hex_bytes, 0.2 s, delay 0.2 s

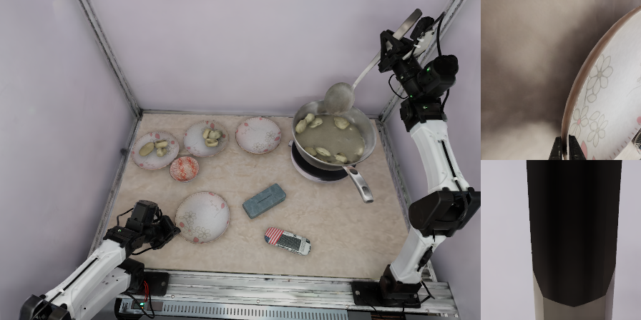R 393 436 685, -36 -31 88, 91 6 40, 9. L -236 929 306, 45 83 33, 68 -56 47, 3. Camera 965, -1 84 54, 100 1 0

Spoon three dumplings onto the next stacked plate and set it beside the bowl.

800800800800800800FFF803804801800800800FFF
